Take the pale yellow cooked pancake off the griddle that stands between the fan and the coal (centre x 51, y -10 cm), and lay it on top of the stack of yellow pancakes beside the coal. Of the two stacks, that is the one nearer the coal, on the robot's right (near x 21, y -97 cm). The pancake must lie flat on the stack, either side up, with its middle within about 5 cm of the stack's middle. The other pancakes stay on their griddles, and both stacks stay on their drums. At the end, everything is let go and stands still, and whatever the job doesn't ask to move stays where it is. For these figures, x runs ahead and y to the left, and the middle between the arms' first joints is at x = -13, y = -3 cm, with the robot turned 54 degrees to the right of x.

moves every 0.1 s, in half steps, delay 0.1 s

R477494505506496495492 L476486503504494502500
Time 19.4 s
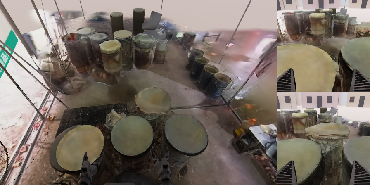C545 R542762355495533594600501505119e529717191 L415771348498539592600501502120e417713186

R457488510510490488492 L453474508508488503500
R450488511512488486487 L437464509510482505500
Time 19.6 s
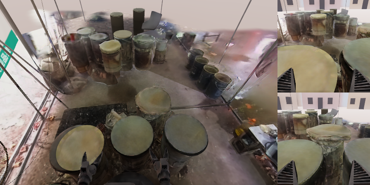C545 R538762355494530595600497508111e530716191 L411768348494537593600503506120e419713186

R453488511512488486492 L435460506511482506500
R454488510512490486500 L433456508511482506500e497500500
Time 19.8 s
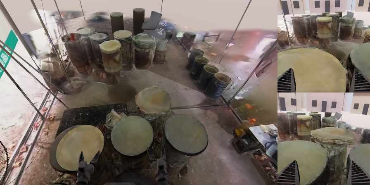C545 R533761356491527596599492511102e532717191 L404765349487534593599504512119e420713186

R453488511512490489492 L433458502513482505500e492498500
R453490511512490489492 L439456499513484505500
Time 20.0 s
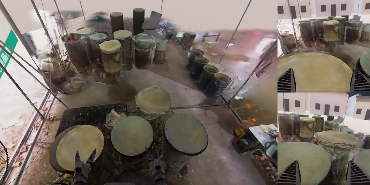C545 R528760357489524597598487514099e534718191 L397760350481529594598505519119e420713186

R454490510512490486500 L436460496511482506500
R453492508512490486492 L435460492510482505500
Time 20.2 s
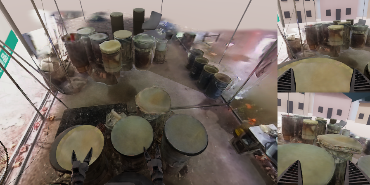C545 R524759358487520597597482517094e535719192 L391757349475526593597506525119e421713186

R453492508513488488492 L437456491511482506500e489494500
R453492508513488488500 L437454491513482505500e480494499
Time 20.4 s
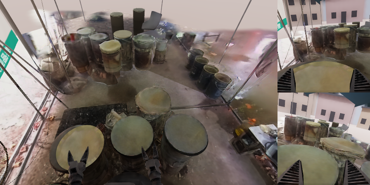C545 R519759358484517597595477520086e537721192 L384752348468522592595507532119e421712186

R450492508512490486491 L444458487511484506500
R450494508510490488491 L441458481510482505500
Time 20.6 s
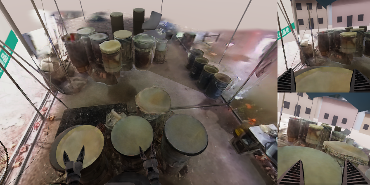C545 R514758359481514597593472523081e538723193 L379748347462517591593508537119e421712186

R452494507512490489500 L439458478510482505500
R453496505513490488492 L440456477513482505500e485490498
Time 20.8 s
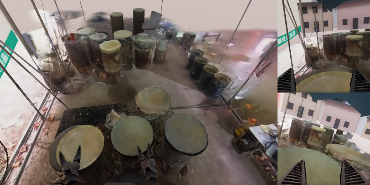C545 R509758359478512597591468525077e539725195 L373744345457514589590508543119e421712186

R452496504513490488492 L443454474513482505500e475488496
R452496504513488488500 L449458474511484506500
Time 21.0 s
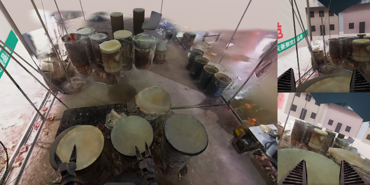C545 R504758360475509596589462526069e540727196 L366739342450509586587508549119e420711185

R452498504512488486492 L447458470511484506500
R450500503512490486492 L446458466511482506500e493490498
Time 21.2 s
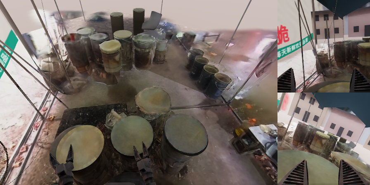C545 R500758360471506596586457529065e541729197 L361735339446505584584508554119e420710185

R452500504513490488500 L447458464511482503500e485488498
R453502503513490488491 L453460464510484505500
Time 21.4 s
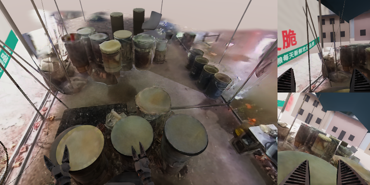C545 R495759360468504595583452530061e542732199 L356731336440500580580506560119e420709185

R452502501513488488491 L452458460510482505500
R450502500513488488500 L451456456511482506500e494490497
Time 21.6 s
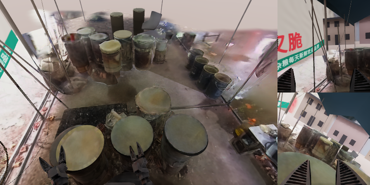C545 R490760360465502594579448531051e543734201 L351727332436497576576506565119e420709185

R450504500512490486492 L454454453511482506500e485486495
R452506498512490486492 L459462453510484505500
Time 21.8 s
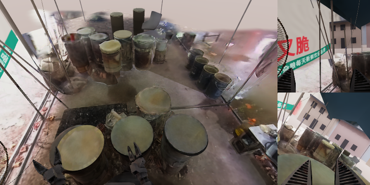C545 R485760359461500592576443532048e543736203 L346722327431492572572505570119e420707184

R453506500513490488500 L459462453511484506500
R443510498515486486500 L462466453510484505500e492492497
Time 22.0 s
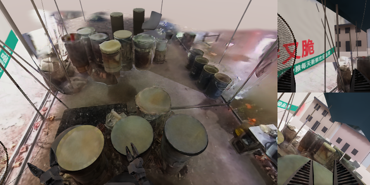C545 R481761359458498591572438532043e544738205 L342718322427489568568504573119e420706184

R435512495516484482500 L468468456510484505500e482488498
R431514493519484479500 L485482478504492502500
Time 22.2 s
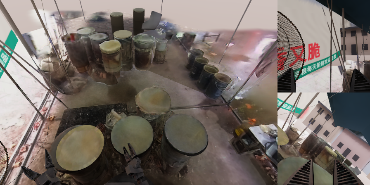C545 R474763358453496588566432532043e544741208 L339715318424485563563502577119e419706184

R431518493519484479500 L497494494
R434520493519482479500
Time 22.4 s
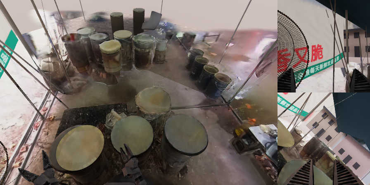C545 R467765357448494585559426531043e545744211 L339714317423485562563502578119e418705184

R435520492519482479500 Le476490501
R435524489519482479500 Le473490500
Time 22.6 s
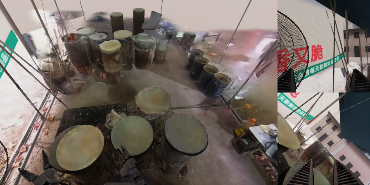C545 R460768356442493581551419530043e546747215 L338714317423485562562502578119e417704184

R435526489520482481500
R438528489522482480500
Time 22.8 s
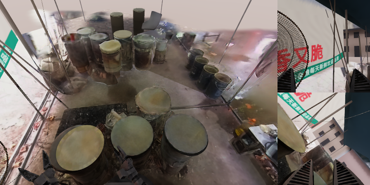C545 R454771355437492577544414527043e547750219 L339714317423485562563502578119e415704184

R438530489521482478500
R439530491521480478500
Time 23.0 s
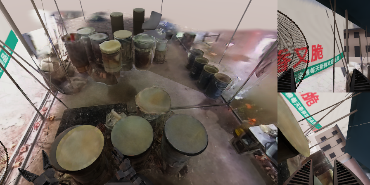C545 R448775353431492572535409524043e547753223 L339714317423485562563502578119e415704184

R441532489522480477500
R445534491524480475500
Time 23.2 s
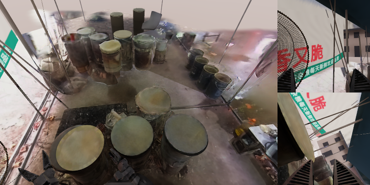C545 R441778352426493567526405519043e548756228 L339714317423485562563502578119e415704184

R451532491522480477500
R469518499515486484500
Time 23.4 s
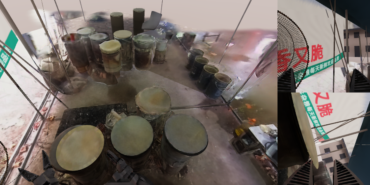C545 R436782351421495561517402513043e549758232 L338714317423485562563502578119e415704184

R475516499513488485500
R472522496515486484500
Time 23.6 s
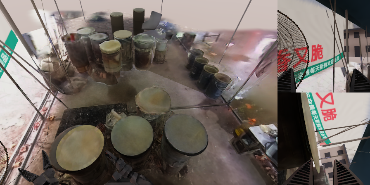C545 R434783351418496558512401510043e549759236 L338714317423485562563502578119e415704184

R476522498513488485500
R483514499509492489500
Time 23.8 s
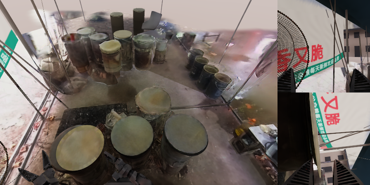C545 R432785350416498554506400505043e550760239 L338714317423485562562502578119e415704184

R486512500506494495500
R487514501504494496500
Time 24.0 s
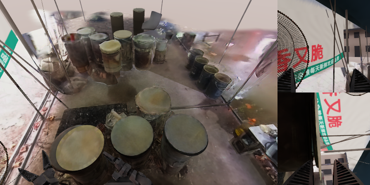C545 R430787350415499552504400504043e550761241 L338714317423485562562502578119e415704184

R489510502504496496500
R489506502504498496500
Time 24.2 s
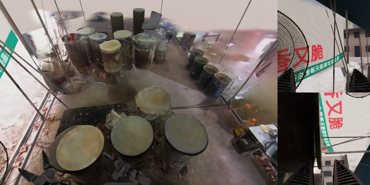C545 R429788350414499551502400503043e550761242 L338714317423485562562502578119e415704184

R489506500
R491506503503498497500
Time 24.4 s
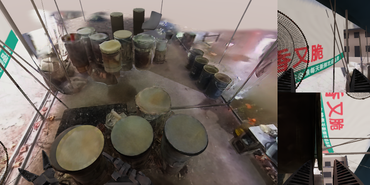C545 R428789350414500551502400502043e549761243 L338714317423485562562502578119e415704184

R490506504503496497500
R491504503
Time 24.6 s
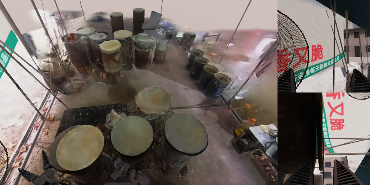C545 R428790351413500550501400502043e549762244 L338714317423485562562502578119e415704184

R494500500
hold
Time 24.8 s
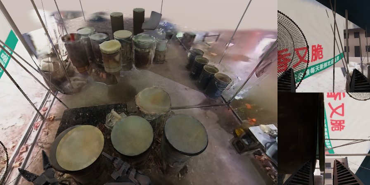C545 R428790351413500550500400501043e549762244 L338714317423485562562502578119e415704184

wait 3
R480498508
R463498519
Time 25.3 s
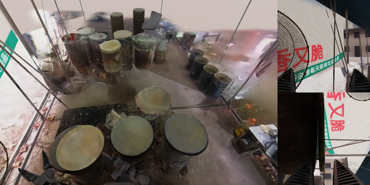C545 R426789351413500549501400501043e548762245 L338714317423485562562502578119e415704184

R475500518
R480500519501502499492
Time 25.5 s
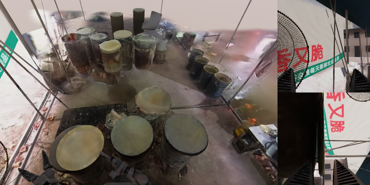C545 R423789352413500549501400501043e545763247 L338714317423485562562502578119e415704184

R477504519501502499492
R477502519
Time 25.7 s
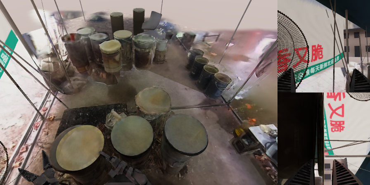C545 R420789354413500549501400500035e543763248 L338714317423485562562502578119e415704184

R487502515
R488502511501500499490
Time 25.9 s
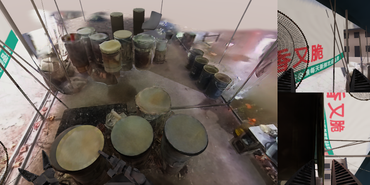C545 R418789355413499549501400500035e542763249 L338714317423485562562502578119e415704184

R488502511500500497490
R488502511
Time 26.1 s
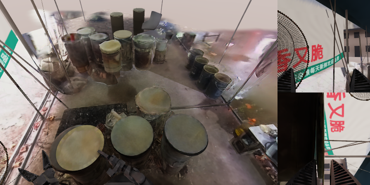C545 R417789356413500549500400500025e541764250 L338714317423485562562502578119e415704184

R490502510
R493504510
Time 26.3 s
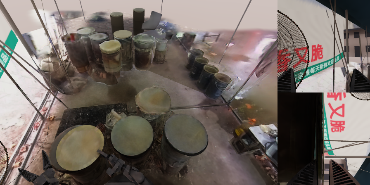C545 R416789356413500549500400500025e540764251 L338714317423485562562502578119e415704184

R493504510
R491504508
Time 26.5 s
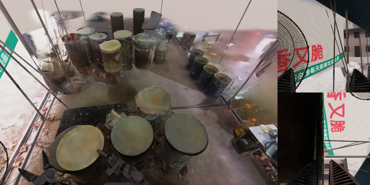C545 R415789357413500549500400500025e539764252 L338714317423485562562502578119e415704184

R496502507501502499475
R500502506501502499475
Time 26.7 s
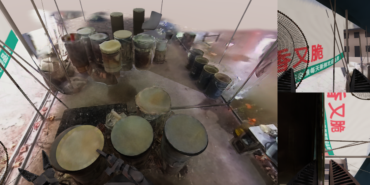C545 R414789357413500549500400500011e539764252 L338714317423485562562502578119e415704184

R500502503500500500489
R500502503500500500489
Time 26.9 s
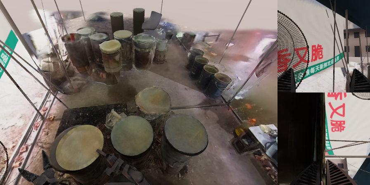C545 R414789358413500549499400499011e539764252 L338714317423485562562502578119e415704184

R501500501500500500489
hold
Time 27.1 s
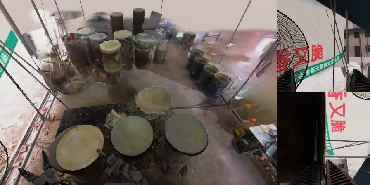C545 R414790358413500549499400499011e539764252 L338714317423485562562502578119e415704184

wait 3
R501474501493500501490
R504448504486500502490
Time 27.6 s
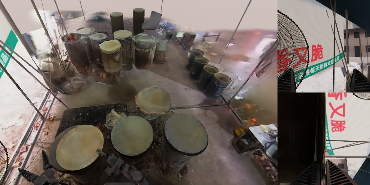C545 R414788358413501549500400501011e539764252 L338714317423485562562502578119e415704184

R506420503483500502490
R506402503482500501490
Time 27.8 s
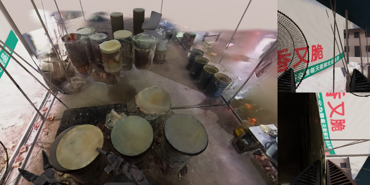C545 R415780359413504549500400507011e539764251 L338714317423485562562502578119e415704184

R504390502490504501490
R503388503497506503490
